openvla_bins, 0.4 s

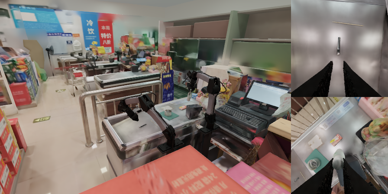R 488 -64 1657, 1 66 75, 98 15 -14, 22. L -85 221 1489, 50 64 58, 54 30 -79, 28. Camera 836, 0 -93 -37

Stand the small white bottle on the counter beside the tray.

99 147 144 126 114 120 18 128 128 128 128 128 128 77
